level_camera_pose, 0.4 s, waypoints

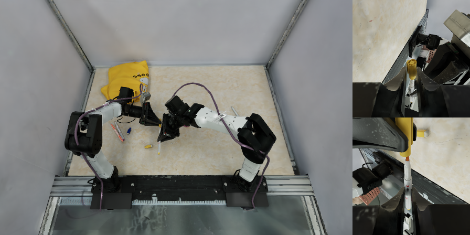R -98 823 347, -65 76 -3, 76 65 -2, 9. L -112 827 434, 93 36 -1, 36 -93 2, 12. Camera 961, -3 87 48, 100 3 0
R475706337435576497576565498009 L472707359593536499536407502012

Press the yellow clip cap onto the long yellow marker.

R476705337434575497575566499000 L472707354593537499537407502000
